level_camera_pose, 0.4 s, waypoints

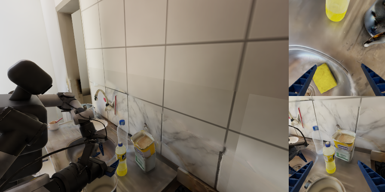R -163 444 499, 38 27 89, 92 3 -40, 101. L -296 637 715, 38 87 -30, -28 -20 -94, 101. Camera 698, 0 30 95, 100 0 0
R459611375538527589592503460101 L426659429538587470472480406101

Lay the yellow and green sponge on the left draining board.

L412674447518595474515471405101
